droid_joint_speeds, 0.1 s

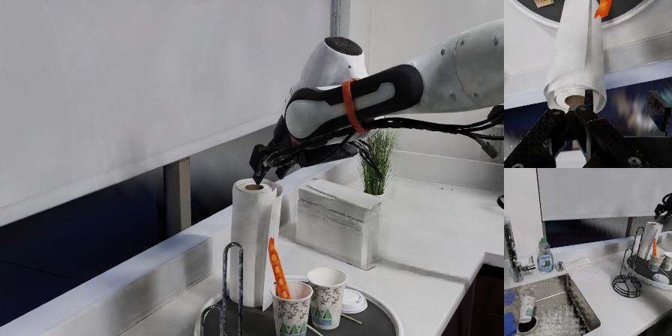R joints -4 7 -11 -105 3 147 -2, 710 -182 359, 56 -14 -82, 26 97 1, 53. Camera -19 804 733, 59 -76 -28, -79 -62 0

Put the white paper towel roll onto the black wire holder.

[-0.03, 0.31, 0.00, 0.38, 0.08, -0.05, -0.01, 0.36]
